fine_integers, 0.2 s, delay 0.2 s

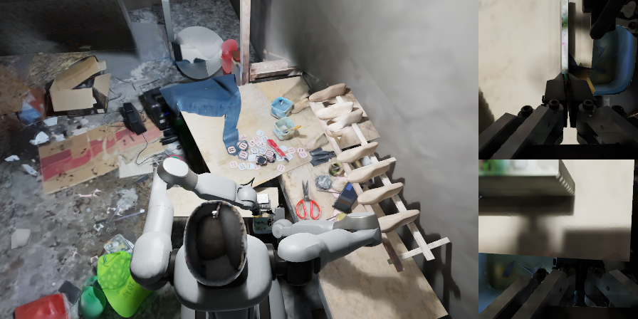R 304 -247 -120, 42 0 -91, -1 -100 -1, 3. L 329 -168 -34, 8 -27 -96, -100 2 -8, 5. Camera -111 -47 1391, 47 -2 -88, -5 -100 -1
30437,-24657,-12041,-30595,264,-6770,290,32878,-16788,-3418,20759,-21389,3775,453

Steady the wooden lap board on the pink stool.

30441,-24658,-12039,-30595,265,-6771,0,31545,-16581,-3557,20358,-21628,3624,0
